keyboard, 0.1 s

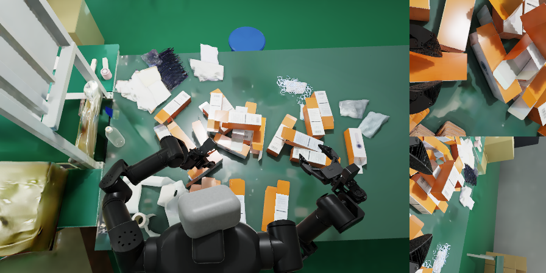R 429 1009 378, -41 26 87, 90 1 43, 92. L 20 1257 411, 42 86 29, 59 -1 -81, 38. Camera 1362, -1 92 40, 100 1 0

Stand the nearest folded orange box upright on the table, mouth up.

L> d1 z38
